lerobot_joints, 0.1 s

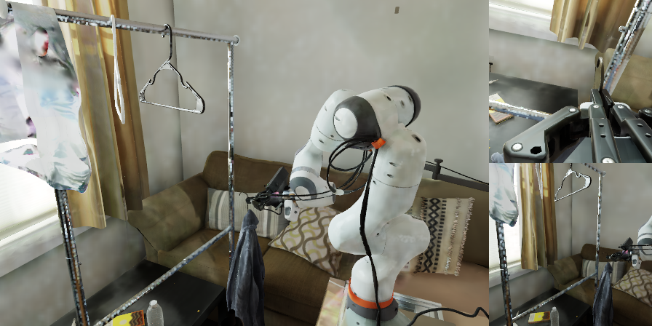R joints -68 -16 33 -157 134 130 20, 483 -233 572, 96 -6 -28, -1 -98 20, 6. Camera -7 840 1078, 41 -87 -28, -90 -43 0
{"j1.pos": -67.6, "j2.pos": -15.6, "j3.pos": 32.5, "j4.pos": -157.2, "j5.pos": 134.1, "j6.pos": 130.0, "j7.pos": 20.3, "grip.pos": 7}

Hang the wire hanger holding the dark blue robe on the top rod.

{"j1.pos": -64.1, "j2.pos": -30.0, "j3.pos": 29.8, "j4.pos": -158.6, "j5.pos": 126.6, "j6.pos": 132.1, "j7.pos": 35.3, "grip.pos": 0}
